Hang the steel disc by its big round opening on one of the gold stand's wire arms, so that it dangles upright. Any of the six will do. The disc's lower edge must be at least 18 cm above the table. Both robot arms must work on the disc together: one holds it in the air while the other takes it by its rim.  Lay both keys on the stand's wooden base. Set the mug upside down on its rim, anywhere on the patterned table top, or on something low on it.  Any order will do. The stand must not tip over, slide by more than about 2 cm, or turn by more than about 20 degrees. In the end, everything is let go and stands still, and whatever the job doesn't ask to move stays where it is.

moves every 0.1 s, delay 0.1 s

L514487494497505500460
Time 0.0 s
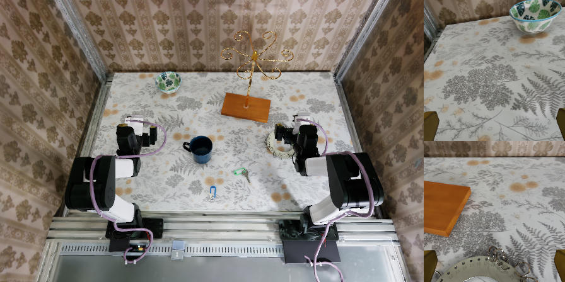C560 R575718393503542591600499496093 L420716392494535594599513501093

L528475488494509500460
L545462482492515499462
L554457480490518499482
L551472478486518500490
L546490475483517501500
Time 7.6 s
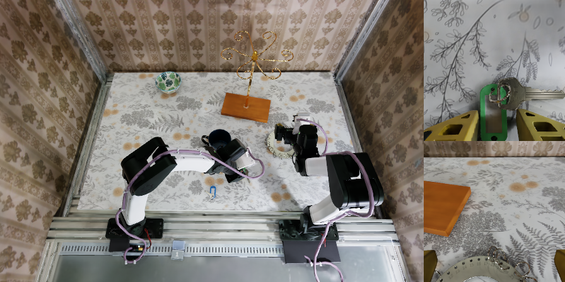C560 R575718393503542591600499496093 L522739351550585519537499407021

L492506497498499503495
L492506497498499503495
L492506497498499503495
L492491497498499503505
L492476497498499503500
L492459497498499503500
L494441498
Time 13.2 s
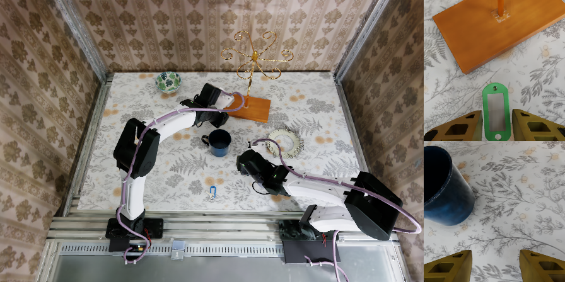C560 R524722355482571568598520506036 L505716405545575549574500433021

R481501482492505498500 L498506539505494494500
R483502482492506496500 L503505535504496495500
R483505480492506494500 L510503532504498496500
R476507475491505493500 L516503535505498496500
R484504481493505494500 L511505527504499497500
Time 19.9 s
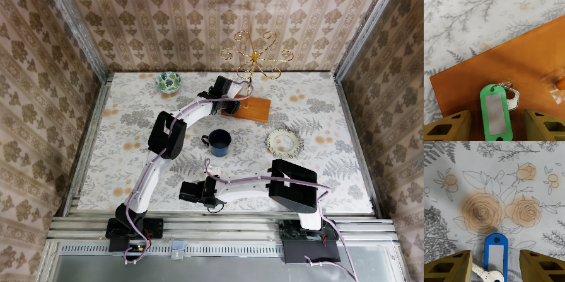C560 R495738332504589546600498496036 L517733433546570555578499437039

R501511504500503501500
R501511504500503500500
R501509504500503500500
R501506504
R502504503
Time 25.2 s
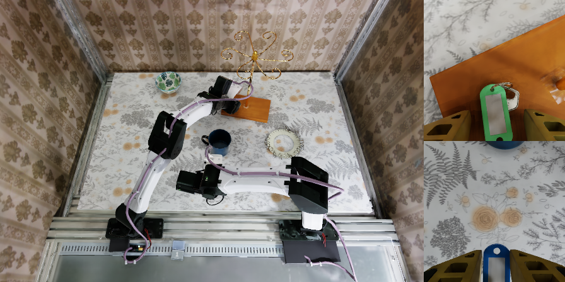C560 R496721334505589546600499492020 L517733433546570555578499437040

R524493541506500506500
R520487543508499508500
R519487544509498509500
R512489534508498507500
R513490535509498506500
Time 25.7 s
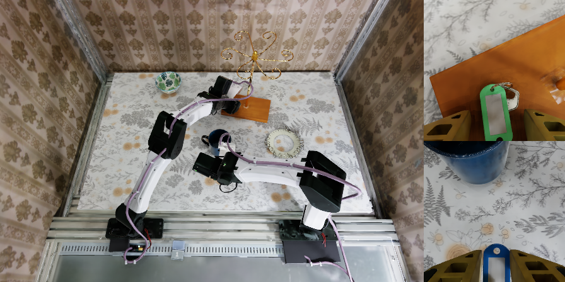C560 R507722348504587549599501490020 L517733433546570555578499437040

R513489537511498506500
R520488544512499506500
R516487537511500505500
R513485538512499505500 L496493494
R514486539513499505500 L491485488
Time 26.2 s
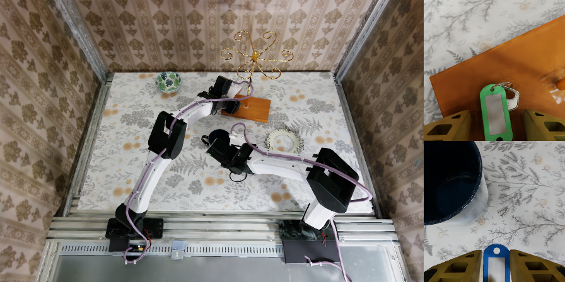C560 R514722360502584554599505489020 L517733433545570555578499437040

R521486544514500504500 L487477482
R517486538513500504500 L487476483
R514483538514500504500 L488469479499499499500
R515482540515500503500 L488464475498498499500
R521482546516502503500 L486457468498497499500
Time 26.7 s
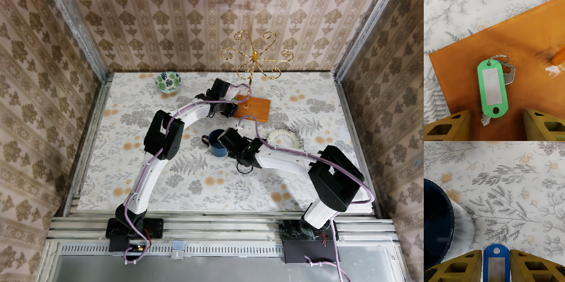C560 R522721372502579562599506489020 L513733426544573552578498438040

R518483538515502503500 L489457476499497498500
R516484538515501502500 L489460471497497498500
R517485540516501500500 L489466465495496499500
R523484547517503499500 L486473454491495501500
R520488539514503499500 L489475462493496501500
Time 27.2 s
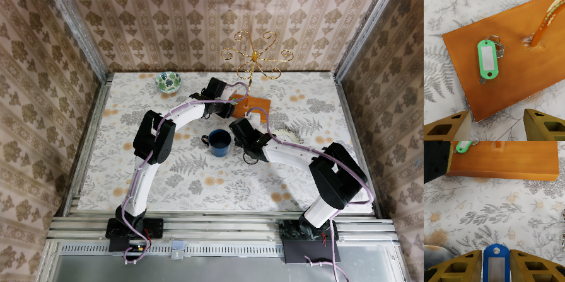C560 R529718384503572570599508488020 L509724418543575551580494440040

R520492538514503497500 L490474462492494501500
R521492540515504496500 L488475460491492502500
R526491546516505495500 L485477453488491503500
R523490538514505496500 L487479460490492503500
R522485540515505496500 L488480460490491503500
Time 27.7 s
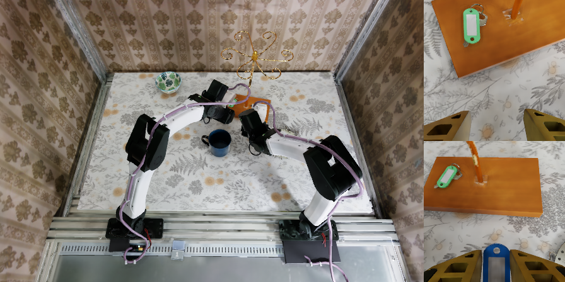C560 R538720398510564576599504484020 L508718405539581544584489446040

R521481543517506496500 L487483459489490504500
R525480550518507495500 L486484453487489506500
R520478544517506497500 L486485460490491505500
R518476547517506497500 L487484458489489507500
R517477550517505498500 L488483456488487508500
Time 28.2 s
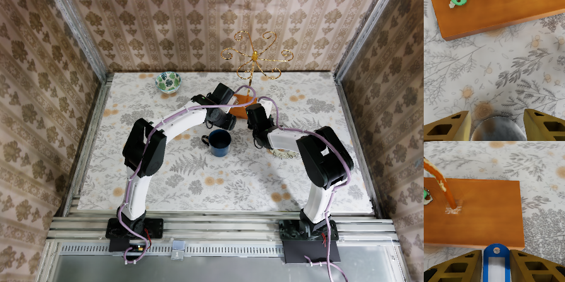C560 R545721407517558580598498480020 L508717394532587537588486455040

R516480547516505498500 L489483459489488508500
R517488546513504499500 L497482459489486509500
R513493544512503500500 L501484460489484511500
R508490538511502501500 L498488469491486510500
R507493534510501501500 L497503474490488512500
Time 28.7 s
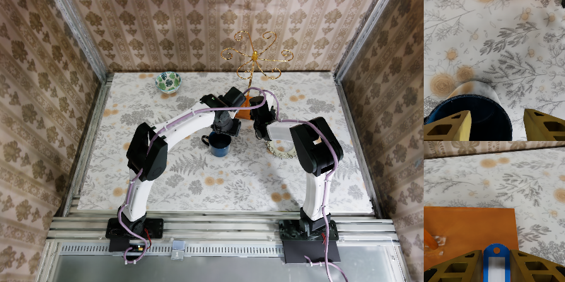C560 R550723421523552582597496476020 L512711382523592531594487468040

R505493531509500502500 L492515478490488514500
R504494533510500502500 L492515483491489514500
R504493527509500503500 L490509486493491512500
R503493524509499503500 L489503486495495509500
R502490523509499503500 L486500489497496507500
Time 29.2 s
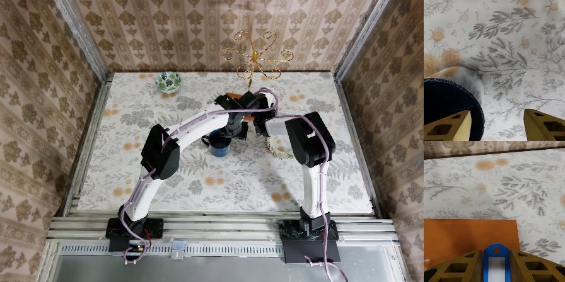C560 R552728427524551582597495475020 L516714377513596525597492478040

R502489524509499503500 L485500491497497507500
R503490523508499503500 L486499492498498506500
R503490521508499503500 L486499492498499506500
R503491521508499503500 L489499493499499505500
R503492520508499503500 L492499495499500504500
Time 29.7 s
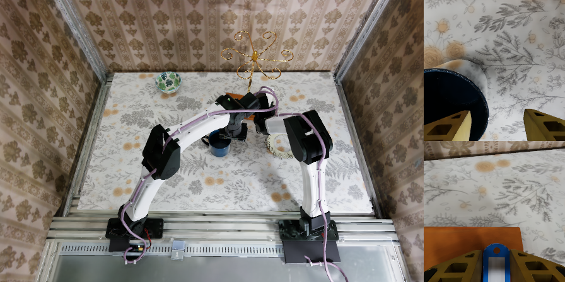C560 R553729431524550583597496475020 L514715376509597524598496481040

R502492518507499502500 L495498496
R503492515507499502500 L497498497
R503492512506499502500 L499498499
R503492511506499502500 L500498500
R503492511506499502500 L500498500
